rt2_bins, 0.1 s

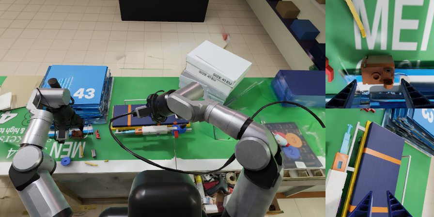R 489 28 222, 32 54 -78, 81 27 52, 22. L 483 393 61, -4 0 -100, -4 100 0, 65. Camera -5 -1 922, 59 -6 -81, -4 -100 4

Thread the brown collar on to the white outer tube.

0 128 128 128 128 128 128 202 128 128 126 128 128 128 93
